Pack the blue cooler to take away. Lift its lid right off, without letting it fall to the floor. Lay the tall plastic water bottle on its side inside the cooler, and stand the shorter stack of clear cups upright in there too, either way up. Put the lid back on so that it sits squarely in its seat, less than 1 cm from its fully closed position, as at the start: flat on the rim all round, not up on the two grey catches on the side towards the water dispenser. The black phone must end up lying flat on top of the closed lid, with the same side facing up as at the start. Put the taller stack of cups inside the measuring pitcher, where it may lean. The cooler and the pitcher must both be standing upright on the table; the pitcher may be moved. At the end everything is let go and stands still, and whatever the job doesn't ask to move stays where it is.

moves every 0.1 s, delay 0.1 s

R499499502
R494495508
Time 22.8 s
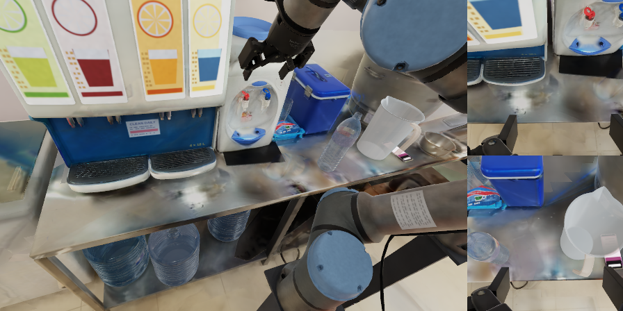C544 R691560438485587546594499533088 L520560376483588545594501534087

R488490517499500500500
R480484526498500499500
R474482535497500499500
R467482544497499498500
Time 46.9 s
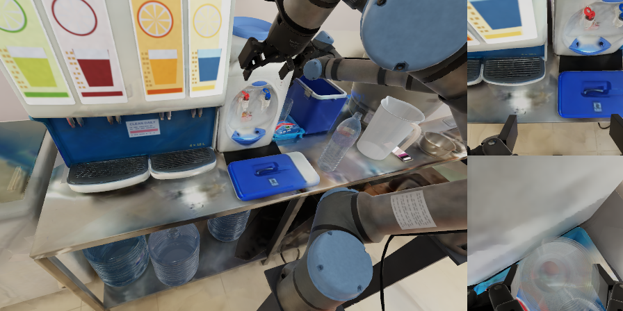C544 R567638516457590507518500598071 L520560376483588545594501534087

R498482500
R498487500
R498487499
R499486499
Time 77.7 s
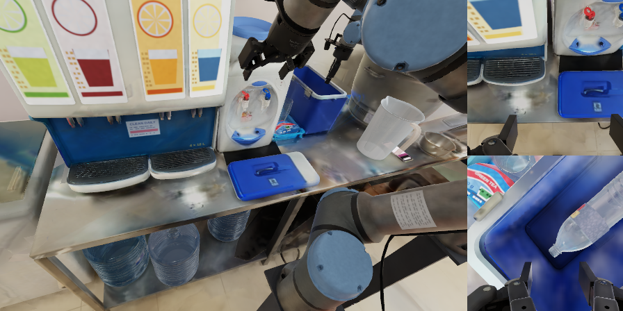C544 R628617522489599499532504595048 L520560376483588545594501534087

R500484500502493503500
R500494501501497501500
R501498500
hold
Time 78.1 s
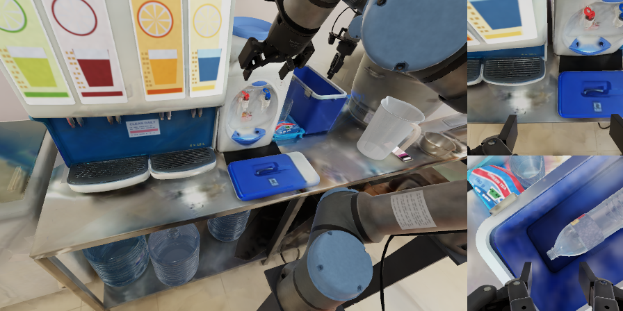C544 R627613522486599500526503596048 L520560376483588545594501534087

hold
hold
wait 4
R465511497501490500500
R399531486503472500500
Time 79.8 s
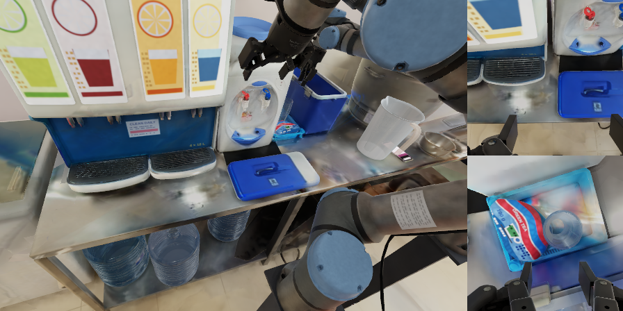C544 R594624516485599499494501600048 L520560376483588545594501534087

hold
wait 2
R495513503501495499500
R484540510501484498500
R475566515501474496500
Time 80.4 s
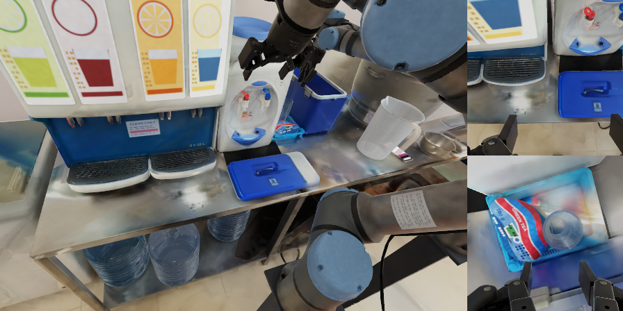C544 R593627517486599498490500600048 L520560376483588545594501534087

R476562512501475497500
R488534505500486498500
R496509501500496500500
hold
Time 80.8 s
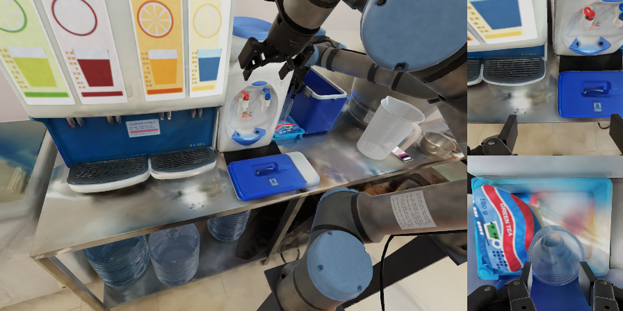C544 R586645520490599496466500594048 L520560376483588545594501534087

hold
hold
hold
R499506500500500500540
R499512500500500500540
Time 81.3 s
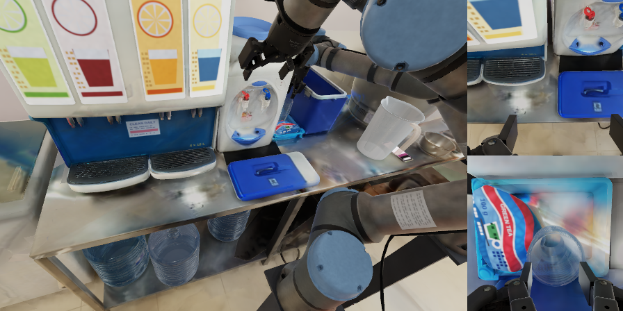C544 R586645521490599496466500594049 L520560376483588545594501534087

R498516500500500500537
R498517499500500500524
R498515499500500500510
R498515499
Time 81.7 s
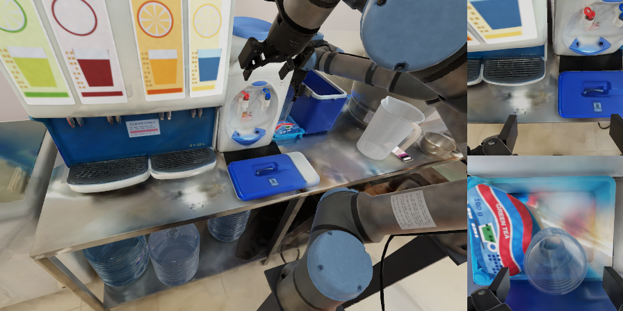C544 R586650521490599496467500594088 L520560376483588545594501534087

R498515500
R498517499
R498516499
R498515499
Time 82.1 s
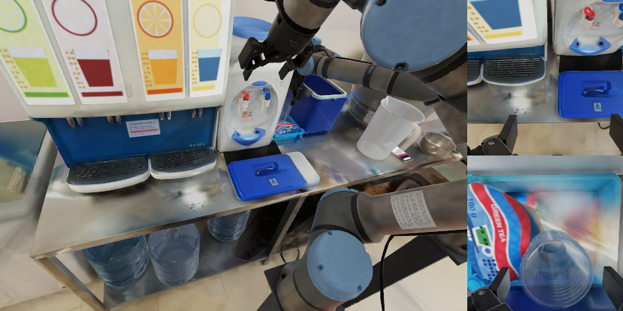C544 R585655521490599496467500594087 L520560376483588545594501534087

R498509500
R499505499
hold
hold
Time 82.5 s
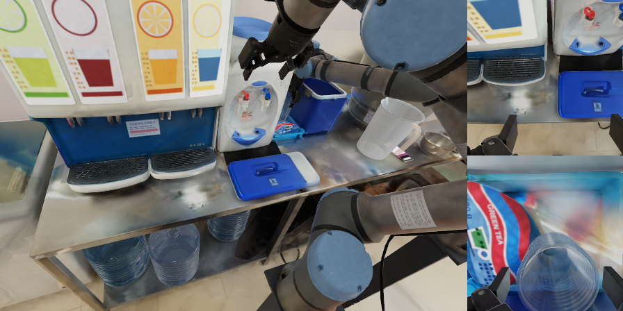C544 R585658520490599496467500594087 L520560376483588545594501534087

hold
R499499500500500500460
R499499500500500500460
R500499500500500500460
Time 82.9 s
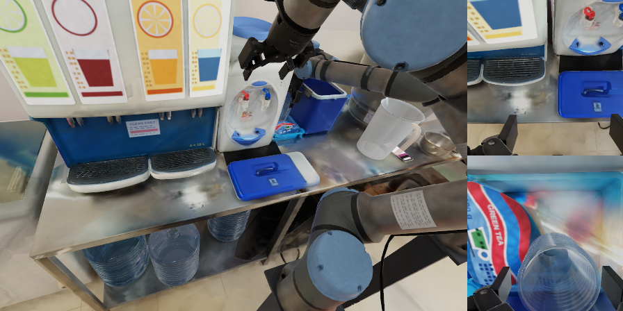C544 R585658520490599496467500594078 L520560376483588545594501534087

R500500500500500500460
R500500500500500500460
R500500500500500500460
hold
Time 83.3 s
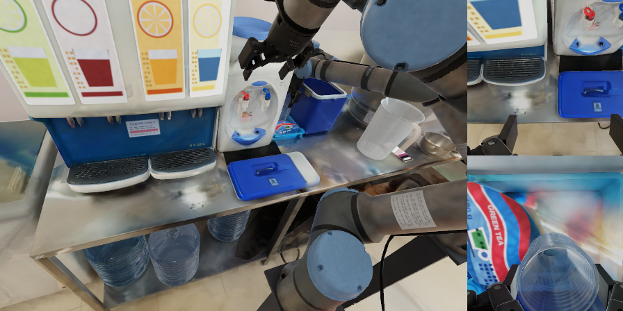C544 R585658520490599496467500594071 L520560376483588545594501534087

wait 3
R500494500
R500488500
R500483500
R499480501
R499480501
R499480501
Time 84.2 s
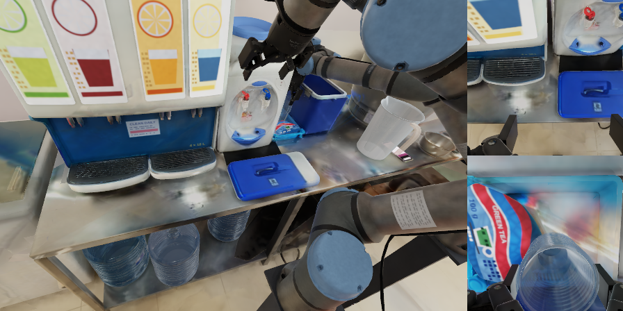C544 R585654520490599496467501594071 L520560376483588545594501534087

R500482501
R500488500
R500493500
R500497500
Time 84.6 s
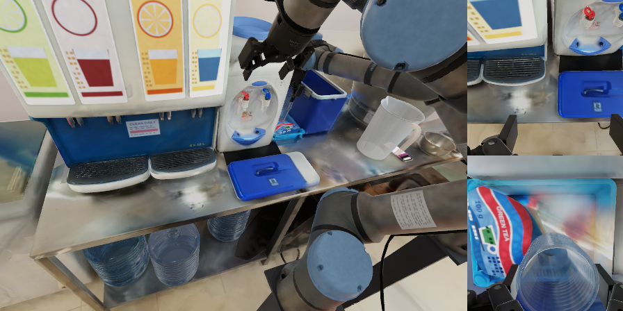C544 R585649520490599496467501594071 L520560376483588545594501534087

R500498501
R500498501
R500498500
hold
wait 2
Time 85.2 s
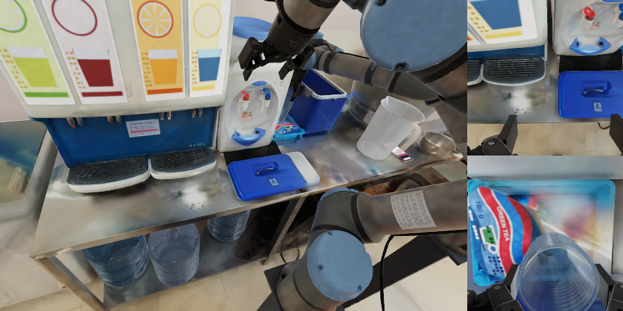C544 R585648520490599496467500594071 L520560376483588545594501534087

hold
R503465505503499504490
R515387510508496512490
R515396509507497511490
R526365503510496514490
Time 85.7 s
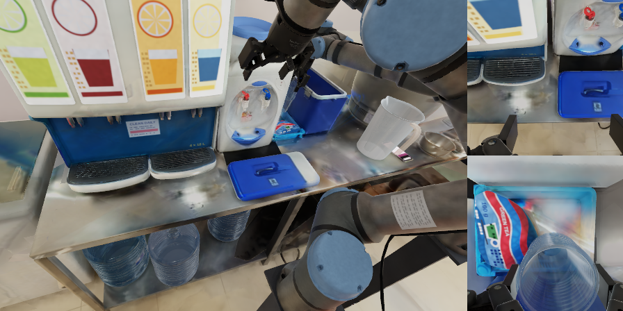C544 R587627522482598501464493593071 L520560376483588545594501534087

R524391497509497511490
R521408496508497509490
R506475498502499503490
R500503500
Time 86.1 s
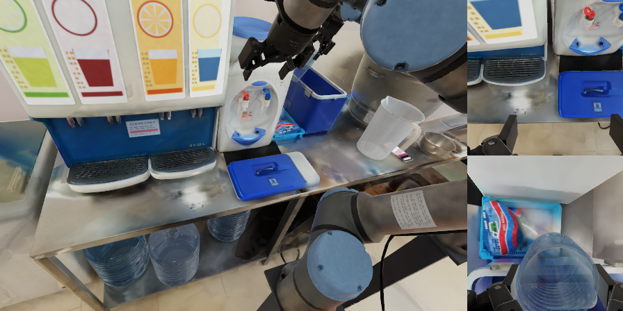C544 R594591522469595509463479591071 L520560376483588545594501534087

R500502500
R501502501
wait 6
R525500508501502497490
R572500520502507493490
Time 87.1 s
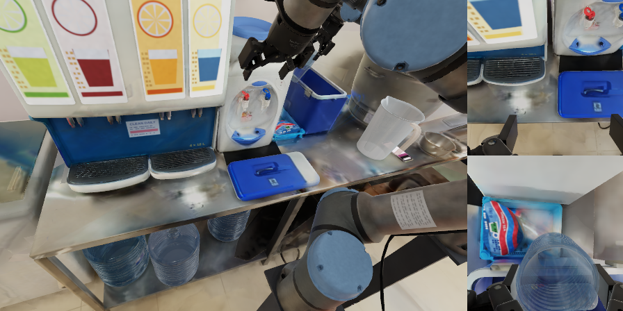C544 R595592523469595509463479591071 L520560376483588545594501534087

R592500524503509492490
R561497514502506495490
R518497503
R500498499
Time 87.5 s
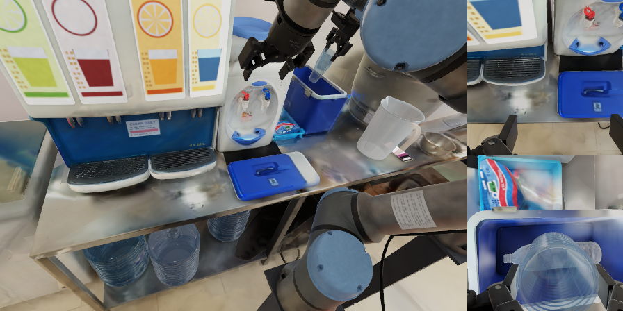C544 R619592529477596514469480593071 L520560376483588545594501534087

hold
hold
R496550498495499496490
R494643488485498489490
R495630488486498490490
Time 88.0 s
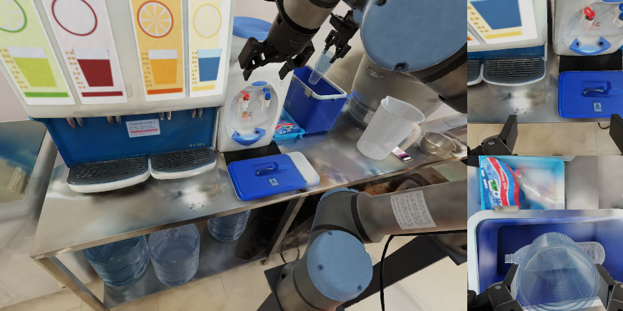C544 R618603529480598510468484593071 L520560376483588545594501534087

R501617482487499491490
R502547492495500497490
R501537493496500497490
hold
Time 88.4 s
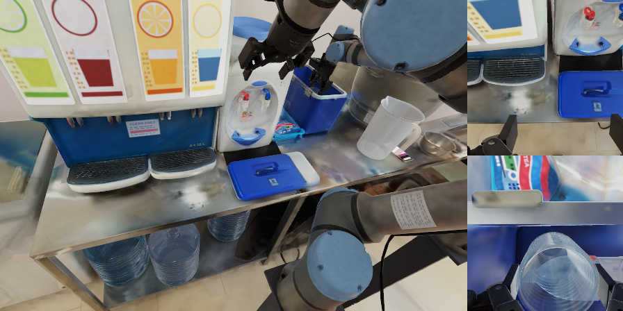C544 R618640524490599496465500594071 L520560376483588545594501534087

hold
hold
hold
R500506500
R500512500
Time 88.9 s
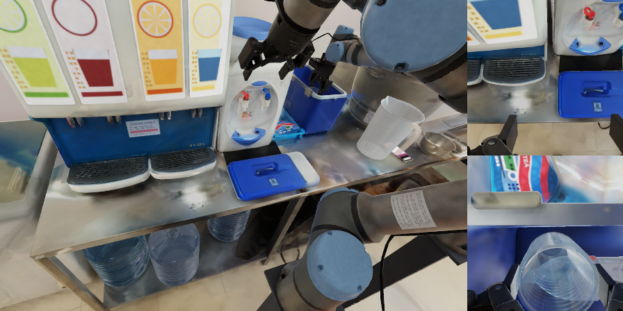C544 R618640524491599496466501594071 L520560376483588545594501534087

R500517500
R500518500
R500518500
R500518499
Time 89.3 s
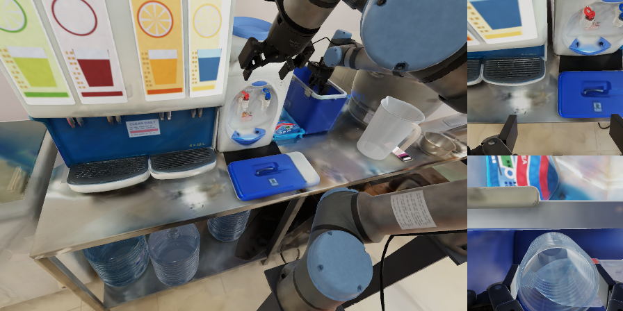C544 R618645524490599496466500594071 L520560376483588545594501534087

R501518499
R501517499
R500516500
R500515500
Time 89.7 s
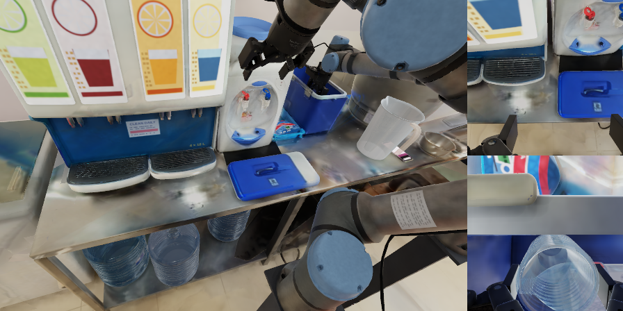C544 R618651524490599496466500594071 L520560376483588545594501534087

R501512500
R501507499
R501503499
hold
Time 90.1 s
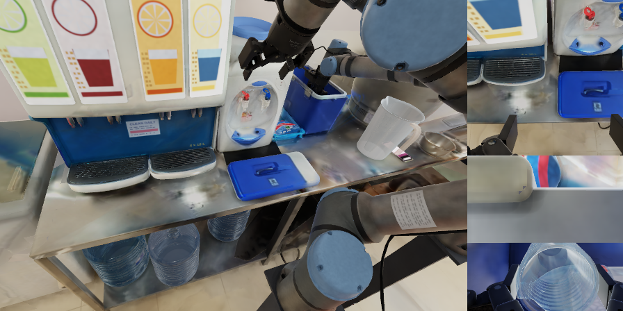C544 R618655524491599496466501594071 L520560376483588545594501534087

hold
R500501500500500500514
R500501500500500500509
R500500500500500500509
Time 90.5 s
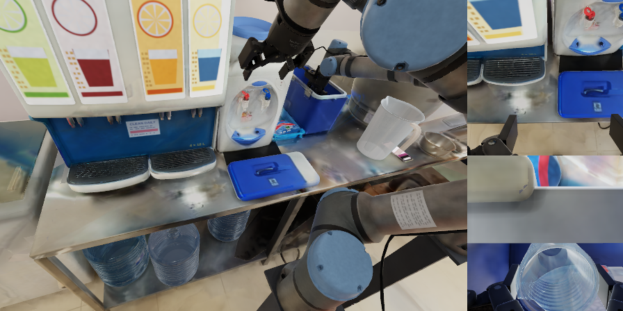C544 R618655524491599496466501594074 L520560376483588545594501534087

hold
hold
hold
hold
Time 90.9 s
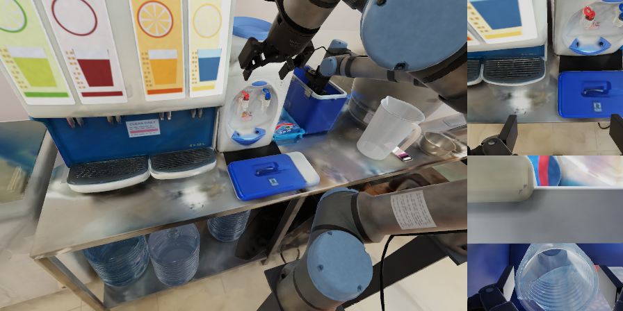C544 R618655524491599496466501594080 L520560376483588545594501534087

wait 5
R500494500
R500488500
R500483501
R499480501
R499480501
R500479501
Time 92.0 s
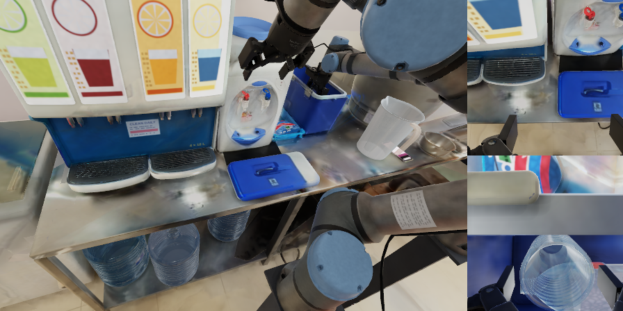C544 R618651524491599495466501594080 L520560376483588545594501534087

R500484501
R500490501
R499495501
R499496501
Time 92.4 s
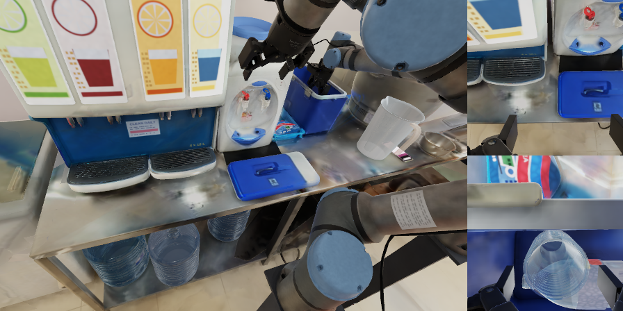C544 R618647524491599495466501594080 L520560376483588545594501534087

R499497501
R500497501
R500498501
hold
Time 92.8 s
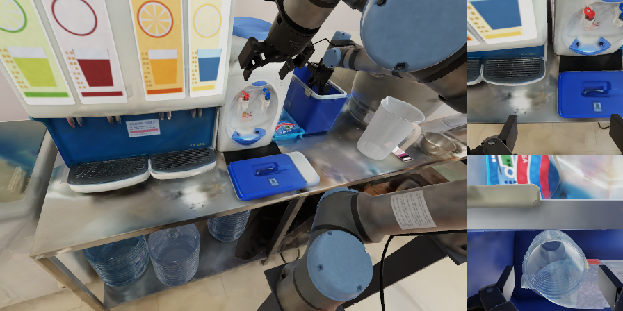C544 R618646524491599496466501594080 L520560376483588545594501534087

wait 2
R495476501504495502500
R488433502511486506500
R486415500514482507500
R491445499509488504500
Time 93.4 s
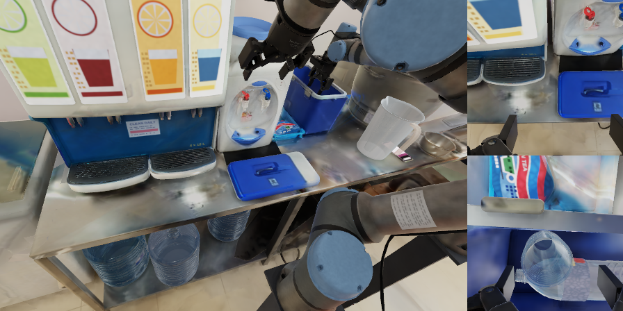C544 R616632525486599503457492590080 L520560376483588545594501534087

R497485498503497501500
R499503499
R499503499
hold
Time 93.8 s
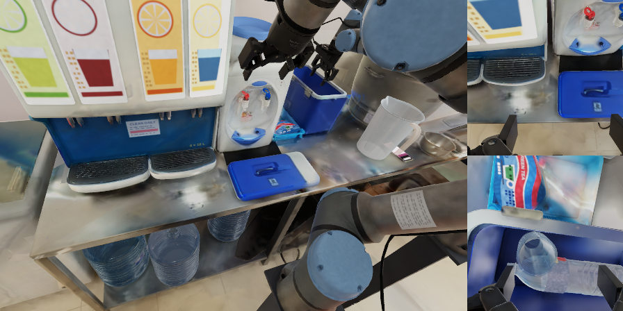C544 R614623524483598507451486586080 L520560376483588545594501534087

hold
R499501498500498499500
R496502494501494499500
R491502487502488498500
R486502479503482497500
R483501473503477495500
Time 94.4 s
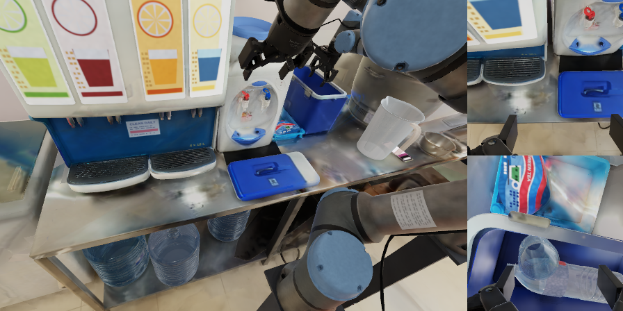C544 R612623521484599507443485581080 L520560376483588545594501534087

R481502467504472494500
R480502463504468494500
R479503459505465494500
R480503458504464493500
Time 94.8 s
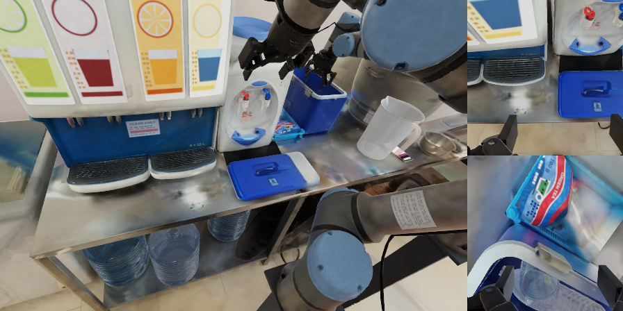C544 R605624509489599507417487554080 L520560376483588545594501534087

R482504456504464492500
R484504456504464492500
R487504457504464493500
R488504460503466494500
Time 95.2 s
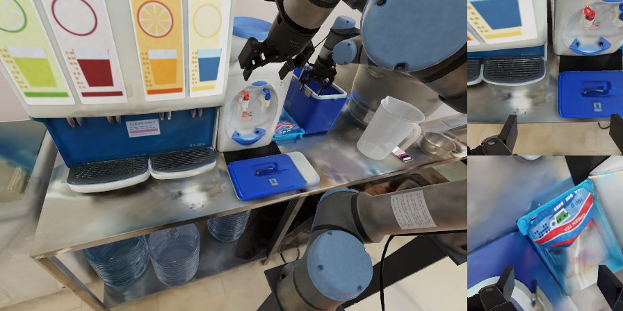C544 R599626493495599509401494511080 L520560376483588545594501534087

R491504463502469494500
R493503468502473494500
R495503473502477495500
R497502480502483497500
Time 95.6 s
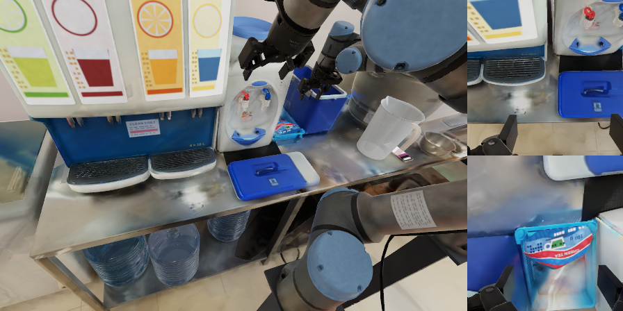C544 R596627480499599511404502473080 L520560376483588545594501534087

R498502488501489498500
R500500495500495499500
hold
hold
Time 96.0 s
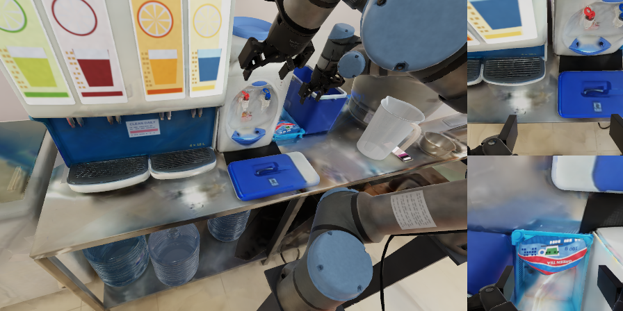C544 R595627476500599512408505460080 L520560376483588545594501534087

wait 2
R497502498500498500500
R491508492500493498500
R482517483499485496500
R474528473498477494500
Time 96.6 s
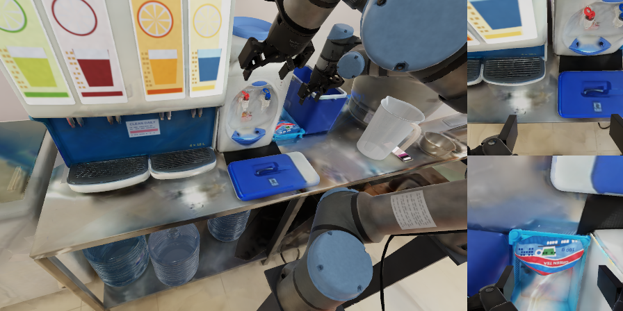C544 R593629474500599511411505455080 L520560376483588545594501534087

R468535464496470493500
R464540456496465492500
R462543450495461491500
R463546445495459490500
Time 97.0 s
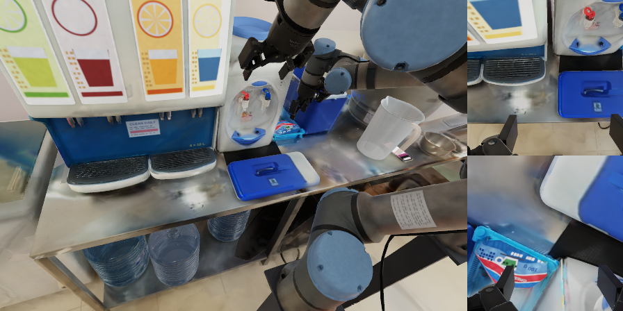C544 R582641461505600508435510425080 L520560376483588545594501534087

R465547443494457490500
R469546441494457490500
R473544442494459491500
R478541445495462491500
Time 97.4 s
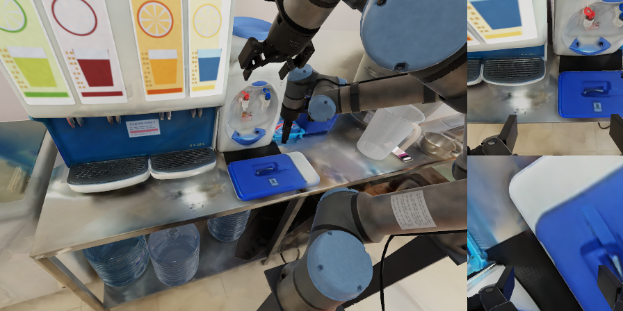C544 R568658437514599506491508401080 L520560376483588545594501534087

R483537451495466492500
R487531459495471493500
R492524469496479495500
R496515480498487497500
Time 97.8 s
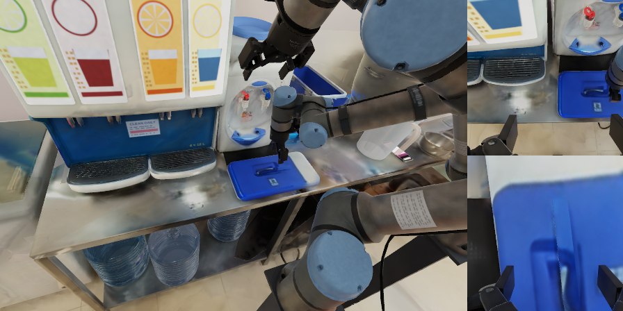C544 R563669423520598507526502403080 L520560376483588545594501534087

R499507491499494498500
R500503498
R501502500
hold
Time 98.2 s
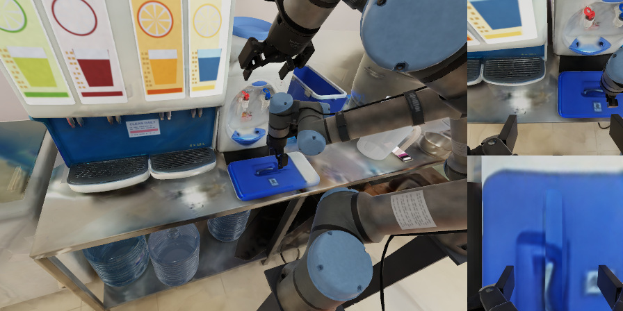C544 R562671419522597508534500406080 L520560376483588545594501534087

hold
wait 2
R502507500500500500462
R503513501500500500462
R503517501500500500464
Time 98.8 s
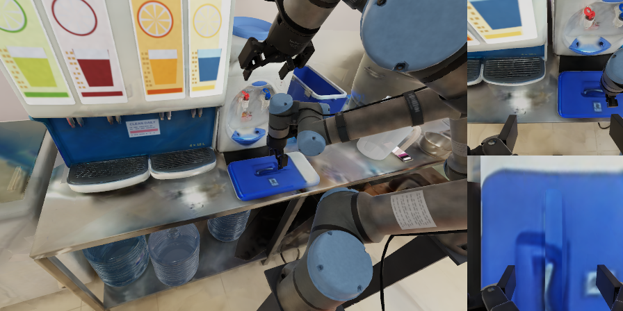C544 R563673419522597508534500406069 L520560376483588545594501534087

R503516501500500500482
R503514501
R503513501
R503512502
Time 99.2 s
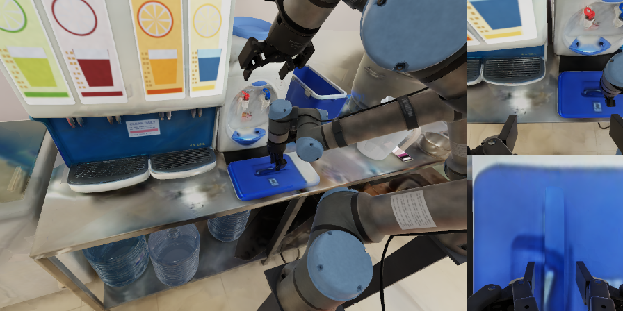C544 R564678419521597508534500406042 L520560376483588545594501534087

R503511501
R503510501
R502507501
R501503501
